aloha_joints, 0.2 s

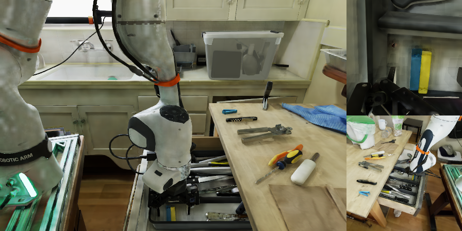R joints -9 33 -3 -145 43 178 47, 381 -140 -169, 0 0 -100, 98 -20 0, 86. Camera 266 -548 382, 24 86 -45, 96 -26 1
[-0.155, 0.583, -0.045, -2.527, 0.754, 3.109, 0.816, 0.98]

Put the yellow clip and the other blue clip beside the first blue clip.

[-0.157, 0.579, -0.044, -2.532, 0.751, 3.110, 0.809, 0.51]
